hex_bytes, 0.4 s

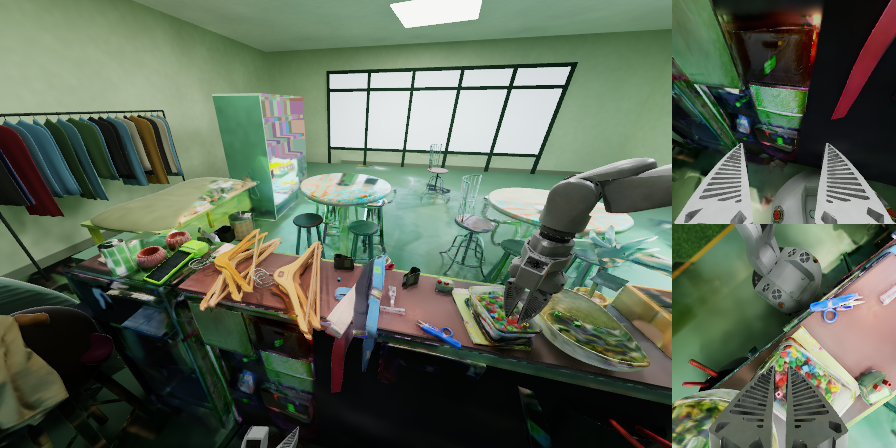R 466 493 431, 0 100 0, -61 0 79, 18. L -178 828 318, 0 65 76, 100 1 -1, 119. Base. Camera 597, 0 46 89, 100 0 0

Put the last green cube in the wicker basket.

8058058638058057FDDAC80080080080080080001F800800800
